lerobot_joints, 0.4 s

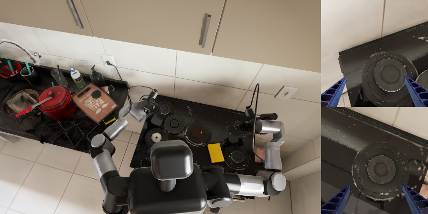R joints 4 -72 -33 -93 -81 80 -104, 367 -548 86, 53 6 -85, 9 -100 -1, 86. L joints -74 40 -53 -77 64 46 79, 597 -11 88, 58 -53 -62, -67 -74 1, 98. Camera -141 22 1251, 52 -4 -85, -10 -99 -2
{"right_j1.pos": 4.5, "right_j2.pos": -72.1, "right_j3.pos": -32.9, "right_j4.pos": -93.1, "right_j5.pos": -80.8, "right_j6.pos": 79.6, "right_j7.pos": -103.9, "right_grip.pos": 83, "left_j1.pos": -73.8, "left_j2.pos": 40.5, "left_j3.pos": -52.6, "left_j4.pos": -76.6, "left_j5.pos": 64.0, "left_j6.pos": 45.7, "left_j7.pos": 78.9, "left_grip.pos": 95}

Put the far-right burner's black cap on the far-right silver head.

{"right_j1.pos": 21.8, "right_j2.pos": -64.6, "right_j3.pos": -60.0, "right_j4.pos": -116.6, "right_j5.pos": -84.5, "right_j6.pos": 93.2, "right_j7.pos": -92.1, "right_grip.pos": 83, "left_j1.pos": -73.3, "left_j2.pos": 53.3, "left_j3.pos": -48.3, "left_j4.pos": -84.8, "left_j5.pos": 60.9, "left_j6.pos": 52.9, "left_j7.pos": 66.4, "left_grip.pos": 83}
